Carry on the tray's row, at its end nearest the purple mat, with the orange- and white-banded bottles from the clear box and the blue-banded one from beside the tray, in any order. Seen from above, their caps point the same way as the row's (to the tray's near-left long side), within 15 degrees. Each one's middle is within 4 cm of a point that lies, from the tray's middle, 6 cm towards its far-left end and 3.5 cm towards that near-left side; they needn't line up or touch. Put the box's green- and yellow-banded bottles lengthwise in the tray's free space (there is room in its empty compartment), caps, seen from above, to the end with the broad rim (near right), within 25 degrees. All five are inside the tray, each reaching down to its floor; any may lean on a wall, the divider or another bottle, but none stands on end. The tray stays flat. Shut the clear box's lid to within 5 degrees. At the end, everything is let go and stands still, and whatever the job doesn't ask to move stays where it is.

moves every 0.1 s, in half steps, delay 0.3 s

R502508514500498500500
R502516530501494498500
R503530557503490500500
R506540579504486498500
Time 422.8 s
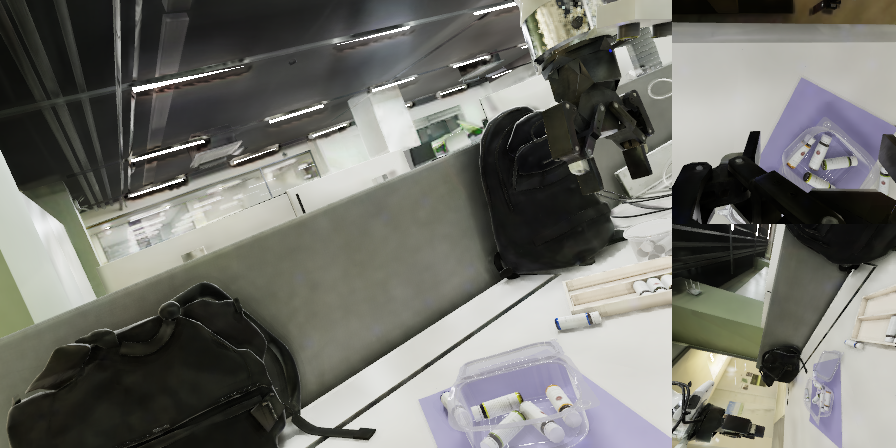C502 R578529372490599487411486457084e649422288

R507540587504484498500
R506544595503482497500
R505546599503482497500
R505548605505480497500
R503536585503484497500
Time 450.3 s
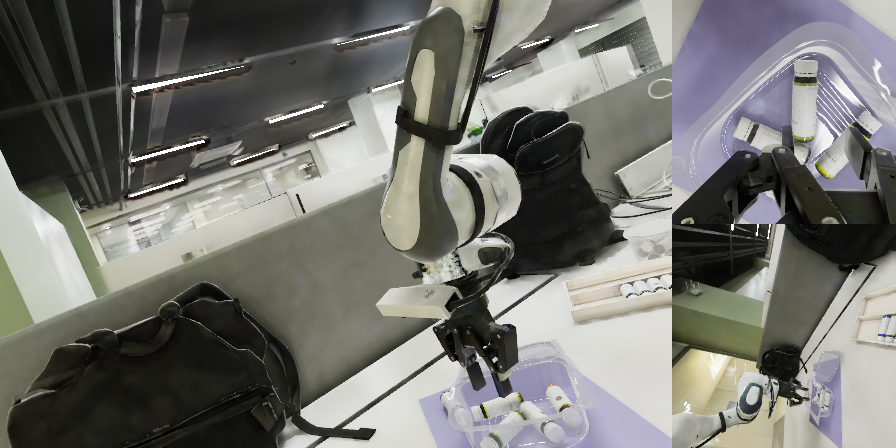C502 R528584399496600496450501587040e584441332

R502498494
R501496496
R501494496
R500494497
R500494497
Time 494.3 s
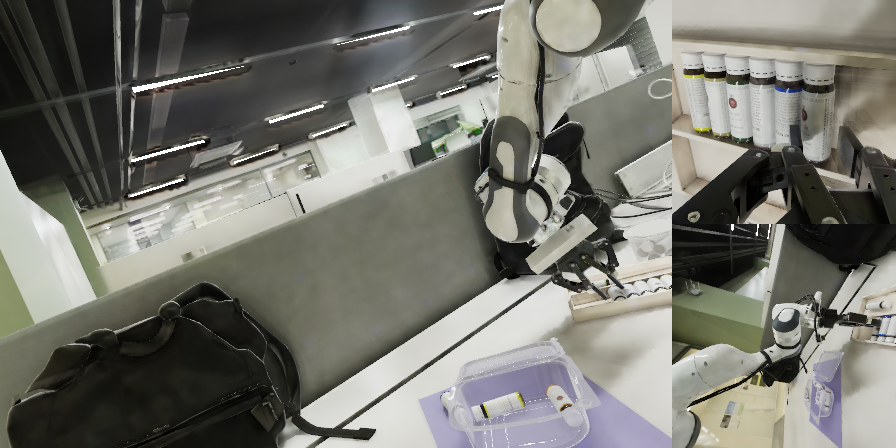C502 R615596466542590490419542541029e597468372

R406428422520536514500
R410444420521534515500
R421462426521534515500
R427478431521532515500
R429486435521532515500
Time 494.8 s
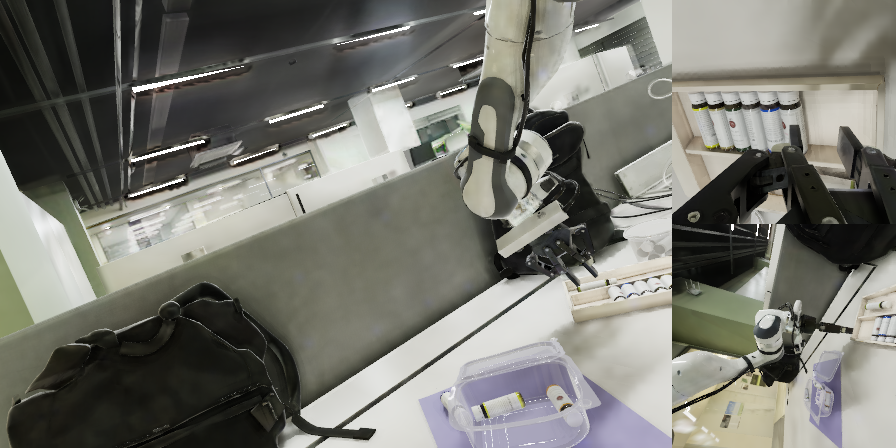C502 R603584461536593494423534554029e596457365

R427488438521532515500
R448490456516526513500
R447488457516526513500
R443488459517526511500
R432486453520530514500
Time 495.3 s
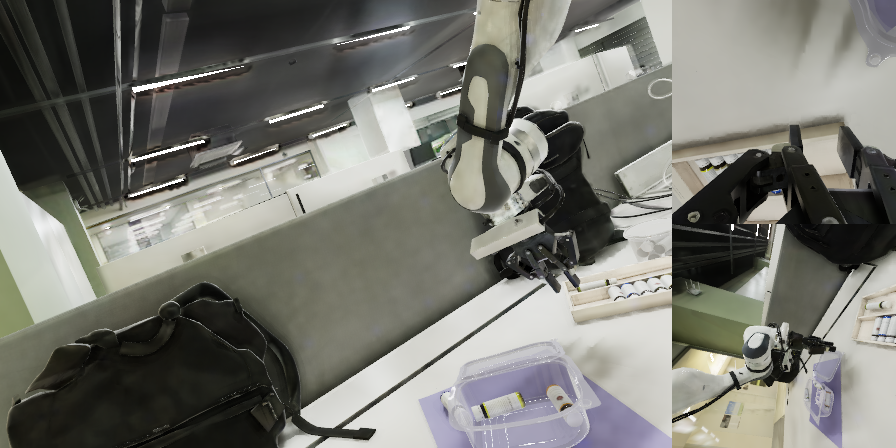C502 R586579447528596500433520571029e594446353

R445488463515524510500
R442488461517524511500
R440488462518526512500
R433486456520530514500
R448488466516524513500
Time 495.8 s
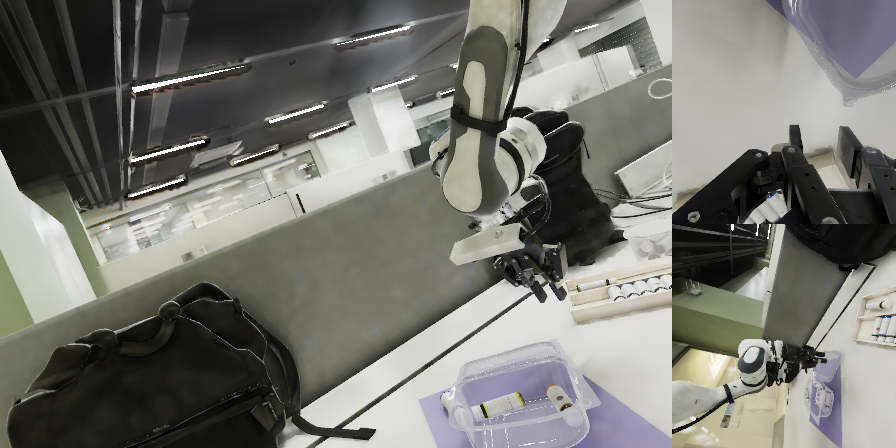C502 R575577438523597505442510581029e592442346

R444486465516524513500
R441484465517528514500
R432484460520530514500
R447486470516524513500
R444486468516524513500
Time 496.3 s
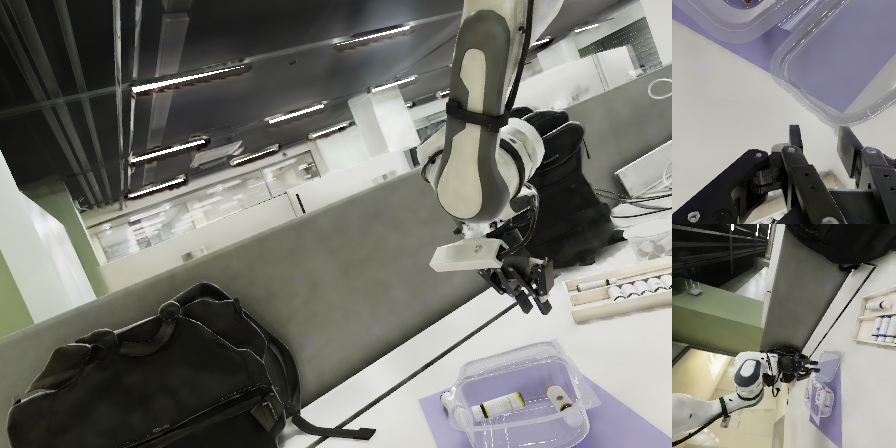C502 R563576430518598511452499588029e591439339

R441484468518528512500
R432482463520530514500
R446484472517524511500
R441484471517524511500
R440482472518526512500
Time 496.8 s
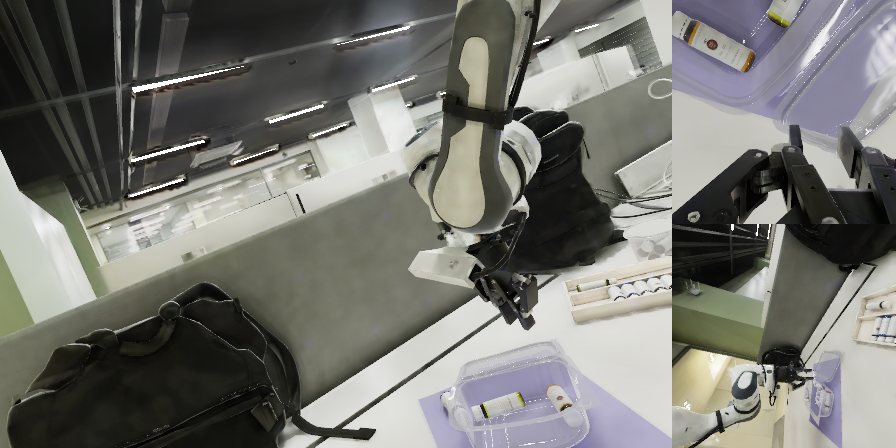C502 R552575422515597518466488593029e589438332

R430480469520530514500
R445482479517522511500
R442488479520524511500
R438494481524528512500
R437496485524528512500
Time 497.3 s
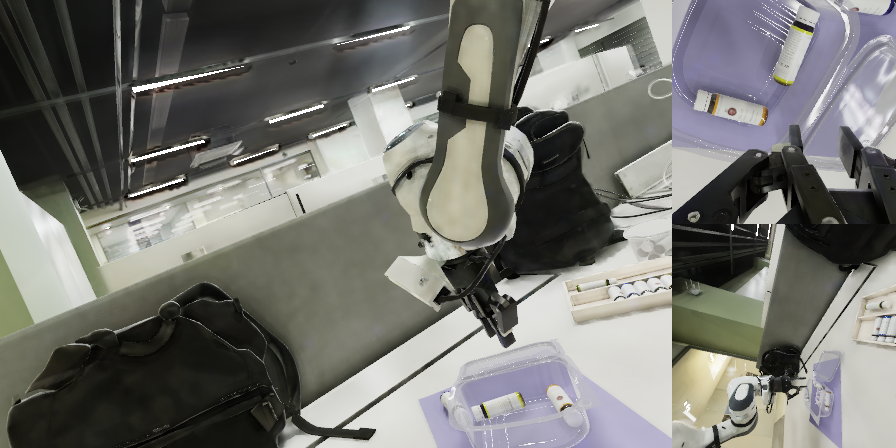C502 R540574412512597524480479596029e586437323

R440520495528532513500
R447542506533536514500
R466558526531534512500
R481562539525526510500
R488550547522520508500
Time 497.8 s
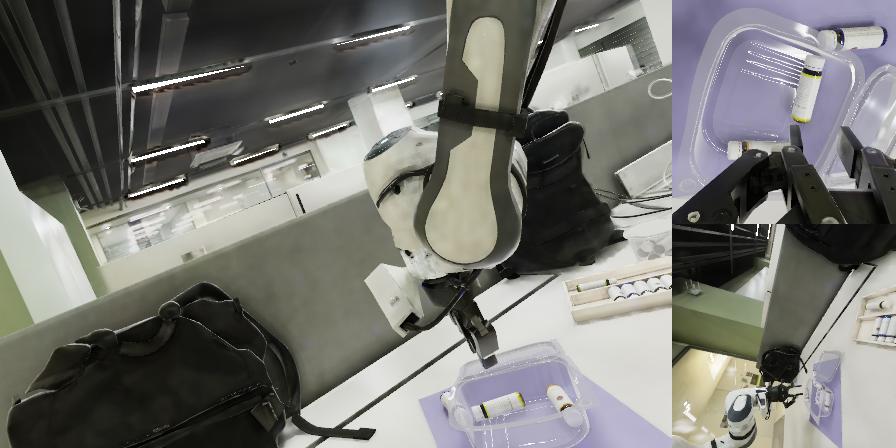C502 R530574403509595530497470595029e582439315

R487538548518512507500e440576467
R479528542512508507500e449568471
R474522538511502506500
R473516537510498503500
R473510537509498502500
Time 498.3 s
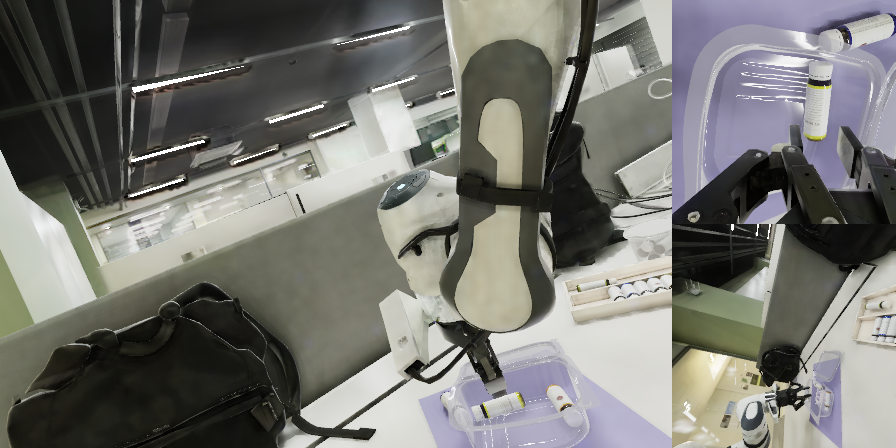C502 R531586404511592537512461591029e573449310

R474510533509496502500
R472510531507496503500
R475512531507496503500
R475510531505496504500e475540493
R475506531505496504500e478536492
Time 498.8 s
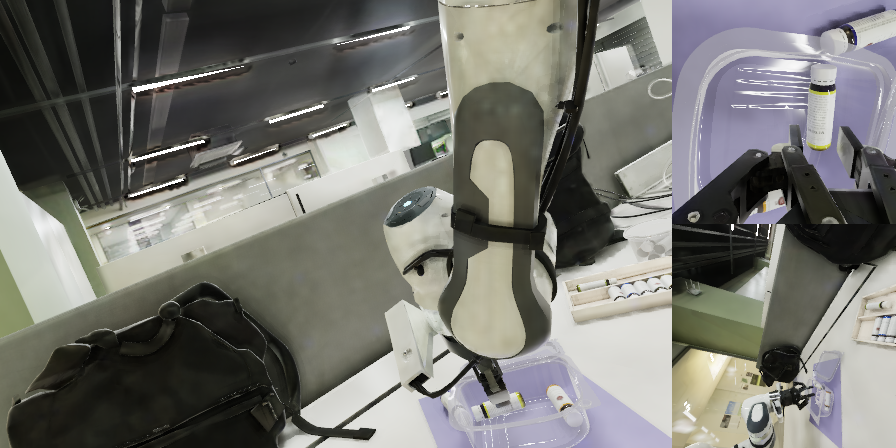C502 R531590406512591539514460590029e569454309

R472500531505496504500
R472498529507496503500
R473496527507496503500
R473494527506496502500
R478494524506498502500
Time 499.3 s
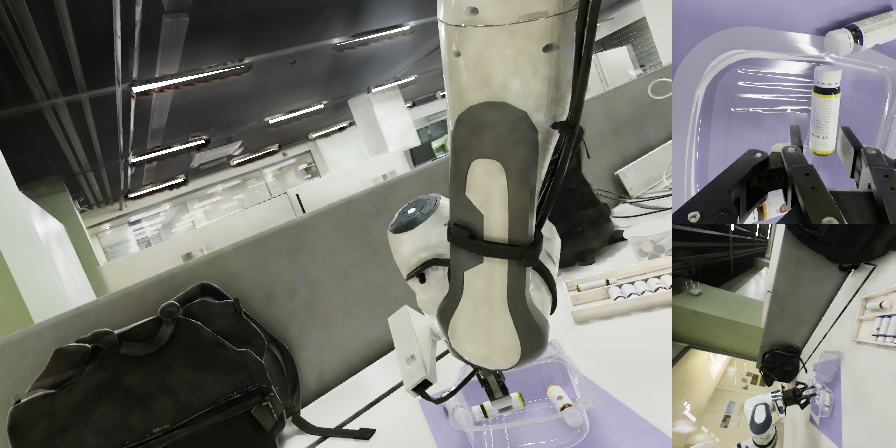C502 R531592407511591539514460591029e567456309

R485496519
R496496512
R499496504
hold
R501498496
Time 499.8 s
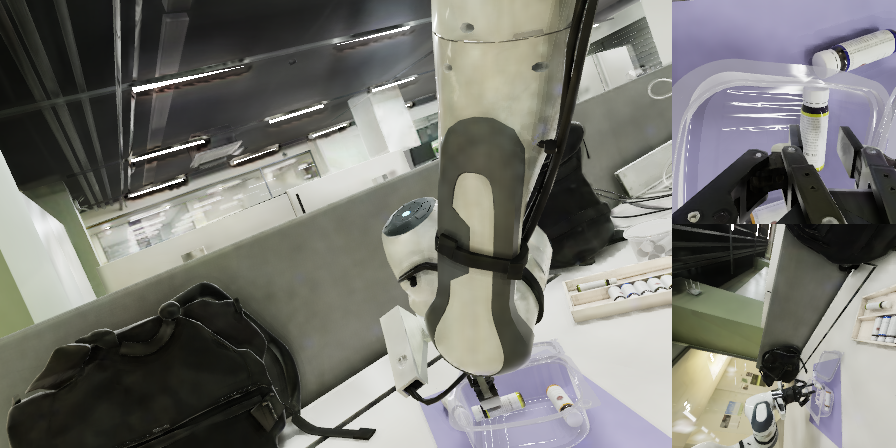C502 R528592410509591541513458590029e566459308

R504498495
R504500495
R505500497
R505500497
R505500497
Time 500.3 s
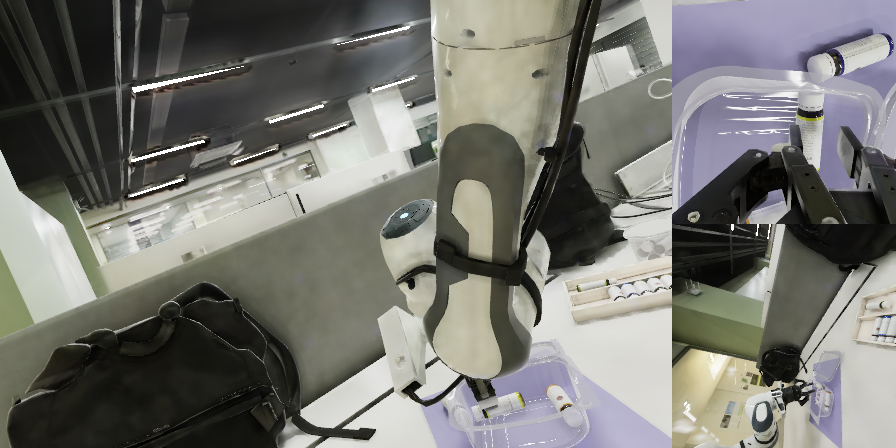C502 R527591410509590542512457589029e565460307

R505500497
R505500497
R503500497
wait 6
R498504499
R499508502498498499500
R498514506
R497516507497496497500
R498522509
R497526510
R496530512
R494526513
R492528517501494498500
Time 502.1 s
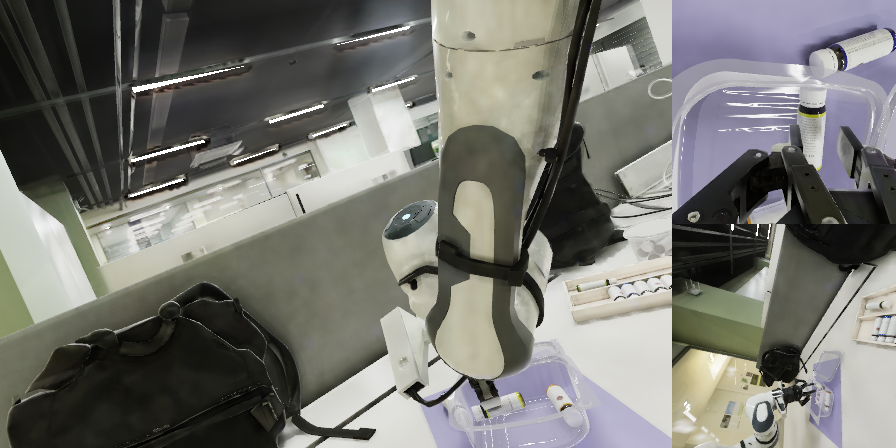C502 R528592410510590541513458590029e565460308

R491530518501494498500
R489532520503494500500
R488532521503494500500
R488528521503494500500
R486522520503494500500
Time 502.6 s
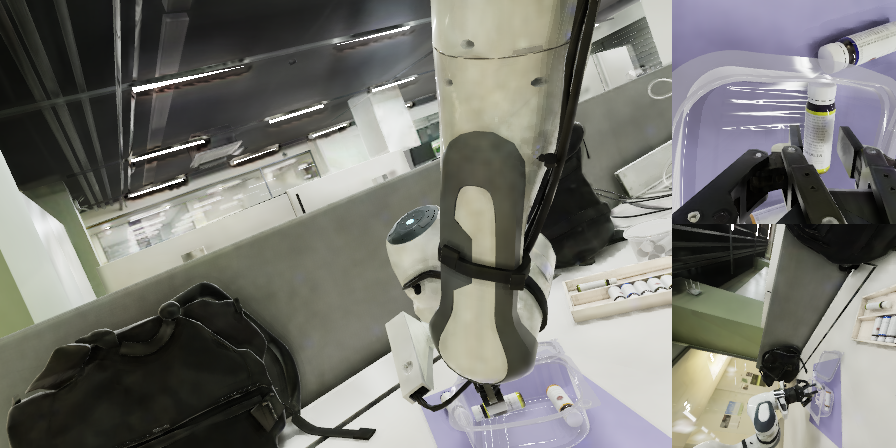C502 R529594410511591540513459590029e565460309

R486518520503494500500
R486516517503494500500
R486516517503494500500
R486516517503494500500
R490516515
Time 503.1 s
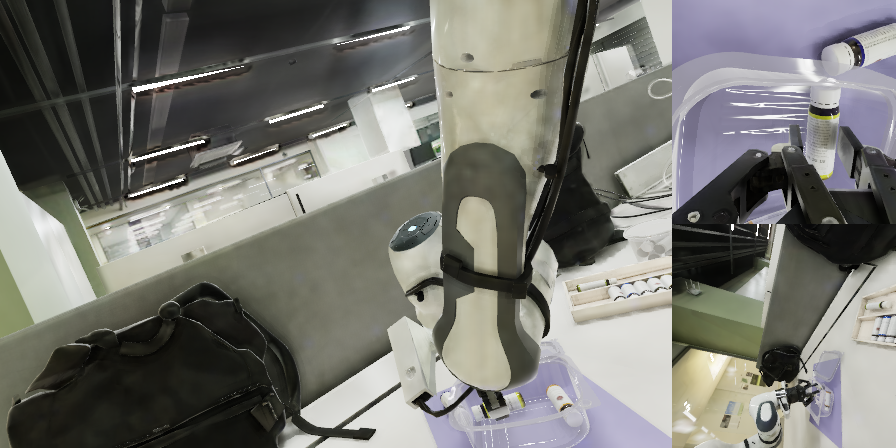C502 R530596410511591540513459590029e564462310

R493512512
R497508507
hold
hold
hold
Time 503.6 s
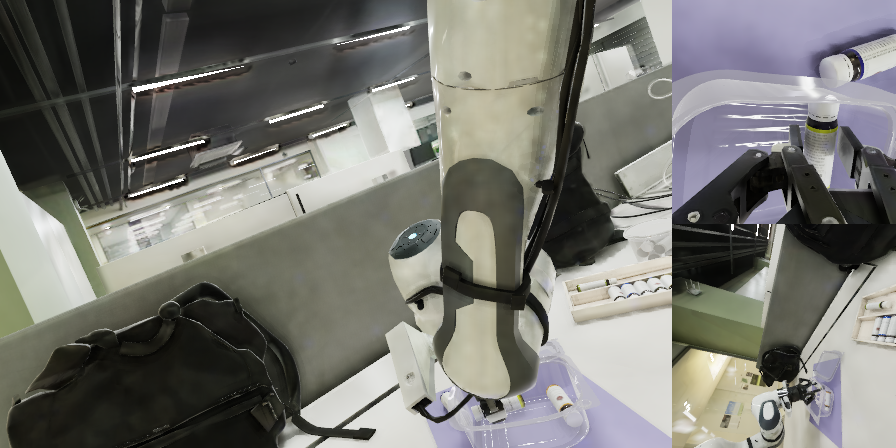C502 R528598412510590542510457590029e563464311

hold
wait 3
R503502497500500500471
R501502498500500500471
R503502497500500500474
R501500498500500500478
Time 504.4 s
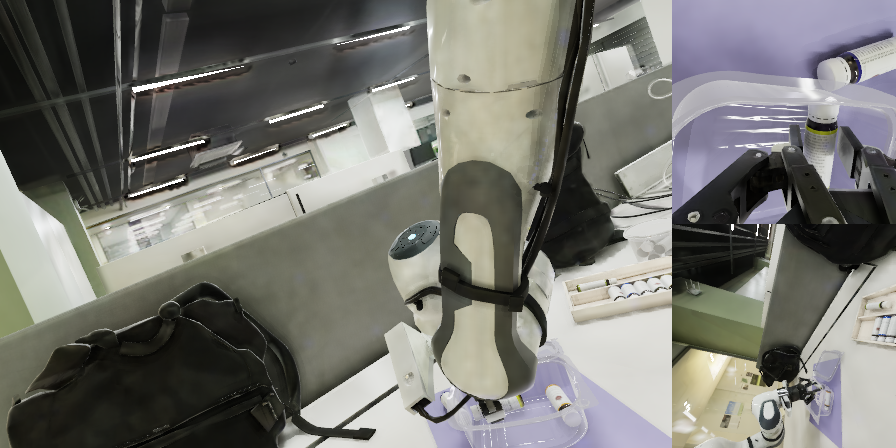C502 R528598413510590542510457590028e563464311

R501500498500500500478
R501500498500500500478
R505488491
R507474482
R511454470
R514434457
R520404444498498499490
R523380436496496499490
R526370442491484492490
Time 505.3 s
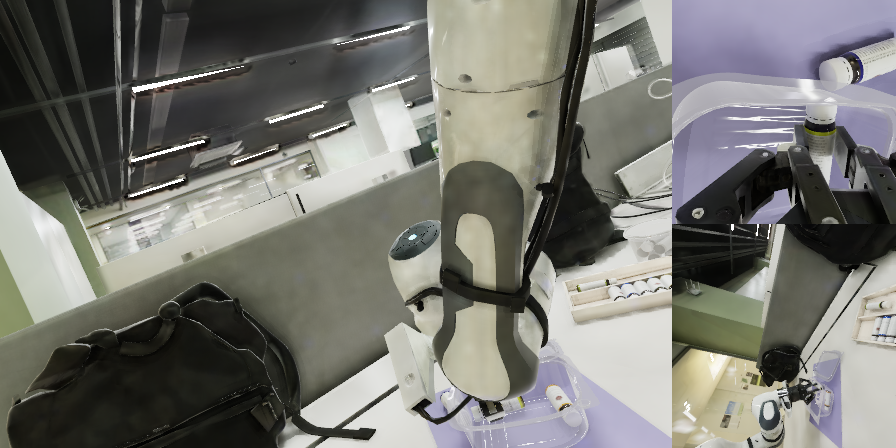C502 R528598412510590542510457590022e563464311

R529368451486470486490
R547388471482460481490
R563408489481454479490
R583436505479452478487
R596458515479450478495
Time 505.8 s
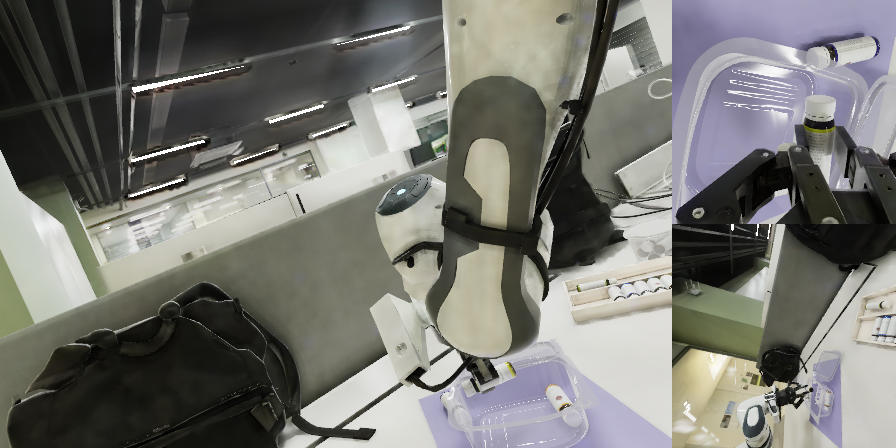C502 R528581407509589544498456590018e570454302

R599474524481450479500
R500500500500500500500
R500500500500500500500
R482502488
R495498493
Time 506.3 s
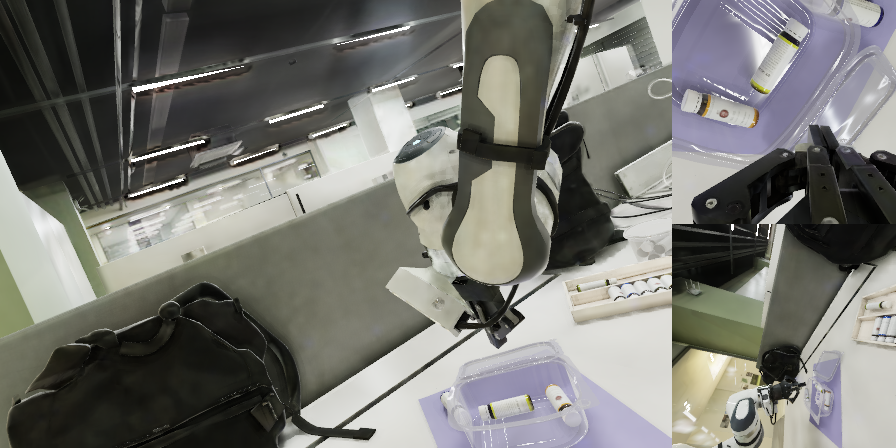C502 R540574412510591540468465588000e578443308

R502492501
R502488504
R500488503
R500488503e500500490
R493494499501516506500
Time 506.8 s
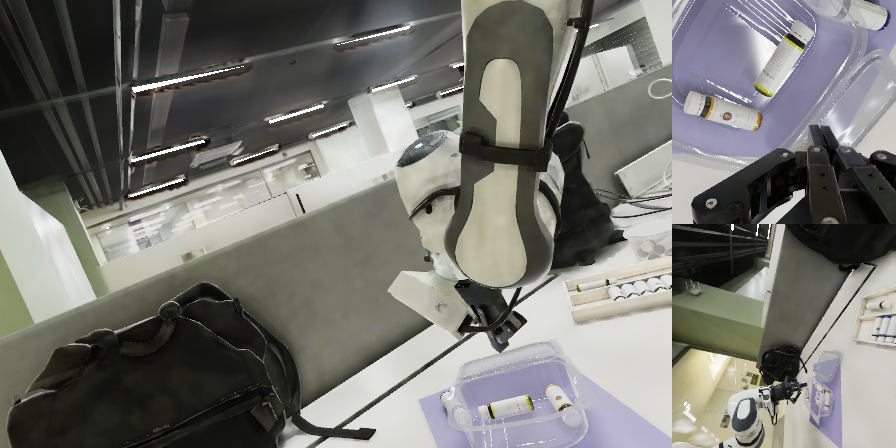C502 R539575411510591539467466588000e578443309

R485500496498530512500
R479510491495540516500e492508504
R477518487492546517500e489512507
R474524484491550518540
R476526486488552518540
R478528490488552518537
R479530491488552521528
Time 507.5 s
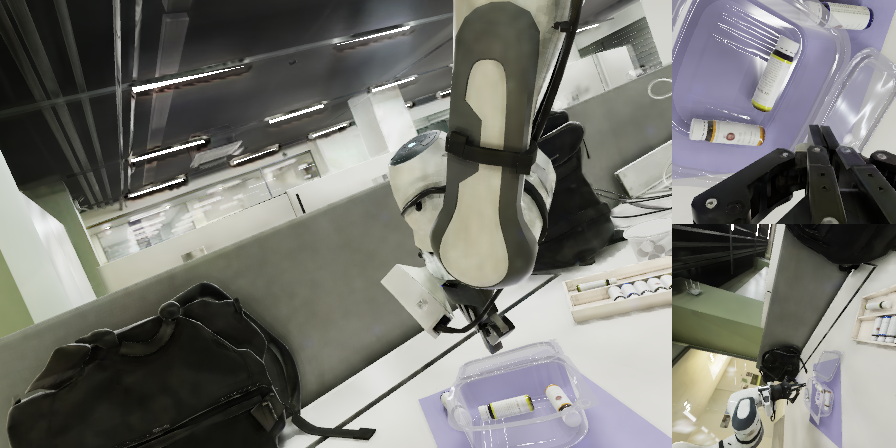C502 R536575410509592537487464592002e577444309

R479538494489542517520
R482544493490532512511
R488548496492522507500
R494546498495514503500
R497542500496508502500
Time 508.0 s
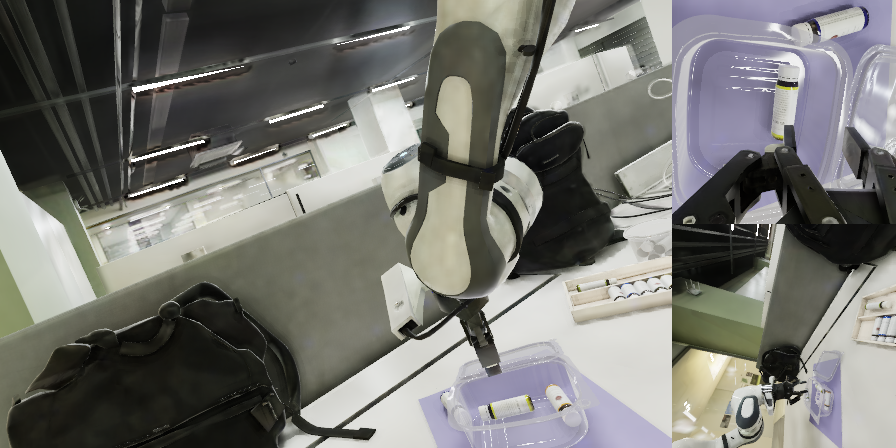C502 R533579409507595531518468593039e575446311

R496536502496506502500
R496530505
R495526506
R496524505
R496524505
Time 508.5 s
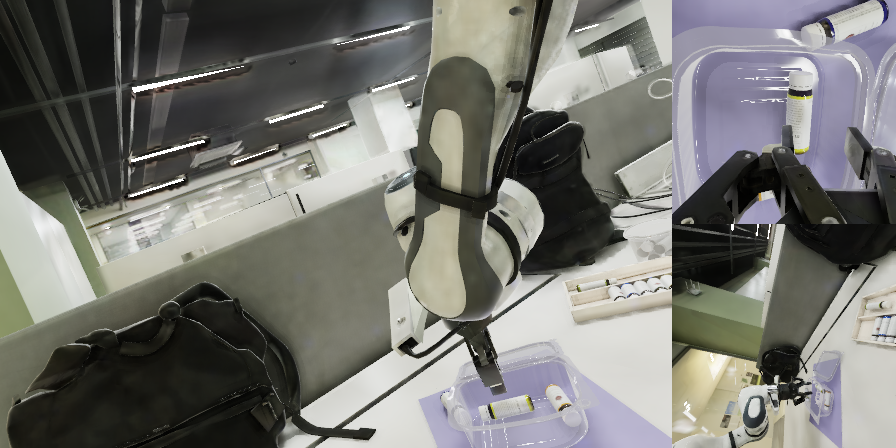C502 R532586408508596528524470593040e572450313

R496520502
R496516502
R496510502
R494508501
R494506501
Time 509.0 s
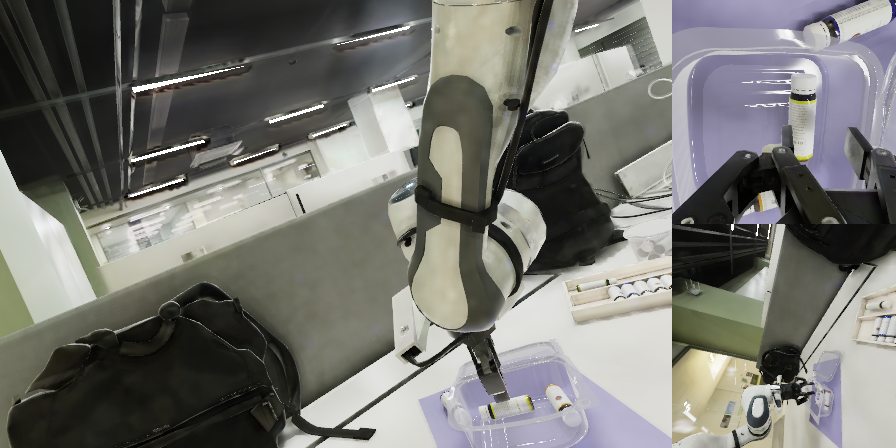C502 R533589409508596528525471592040e570452315

R494506501
R496506502
R499504502
hold
hold
